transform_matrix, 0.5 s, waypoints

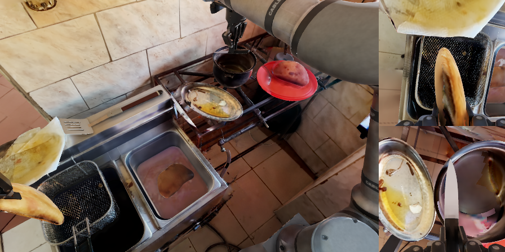R 662 -552 1062, -11 -2 -99, 25 -97 -1, 18. L 492 276 1069, 0 -28 -96, 16 -95 27, 32. Camera 156 1 1562, 47 -32 -82, -56 -83 0
right matrix: 0.961 0.254 -0.107 0.662 0.254 -0.967 -0.018 -0.552 -0.108 -0.010 -0.994 1.062; gripper: 0.018
left matrix: 0.987 0.161 -0.005 0.492 0.153 -0.948 -0.279 0.276 -0.049 0.275 -0.960 1.069; gripper: 0.032

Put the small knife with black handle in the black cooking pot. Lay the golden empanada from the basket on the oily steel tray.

right matrix: 0.941 0.198 -0.274 0.692 0.190 -0.980 -0.056 -0.618 -0.279 0.000 -0.960 1.068; gripper: 0.000
left matrix: 0.987 0.162 -0.010 0.492 0.153 -0.948 -0.279 0.276 -0.054 0.274 -0.960 1.083; gripper: 0.031
